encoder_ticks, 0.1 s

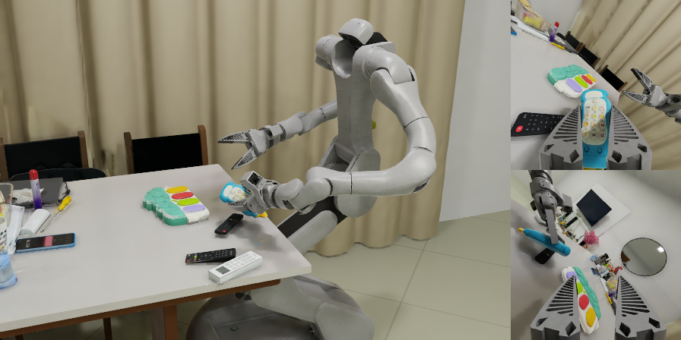R joints -144 -21 16 -130 -34 27 2, 379 -179 175, 90 43 -8, 31 -49 81, 94. L joints 91 48 12 -110 -56 40 -43, 407 11 93, 21 -92 -33, -72 -38 59, 69. Camera 969 1680 827, -33 -88 -34, -94 35 0
406,1815,2228,568,1663,2355,2073,94,3083,2589,2179,792,1414,2506,1556,69

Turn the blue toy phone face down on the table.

445,1782,2233,628,1591,2419,2023,96,3087,2523,2177,829,1356,2527,1588,63
